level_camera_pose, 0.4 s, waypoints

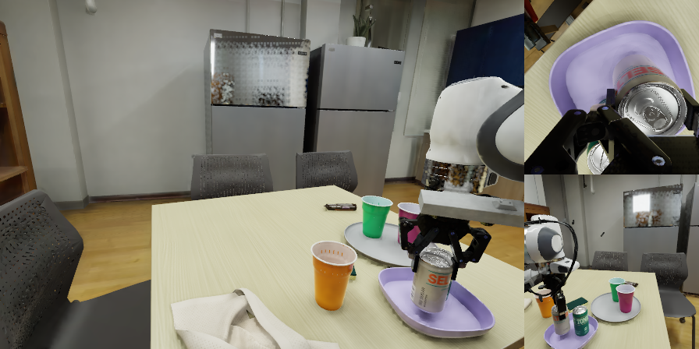R 338 297 428, 2 100 0, -94 2 35, 59. Camera 403, 1 26 97, 100 -3 0
R584574357502600500406502535059

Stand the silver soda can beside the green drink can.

R582578359500600500407500537030
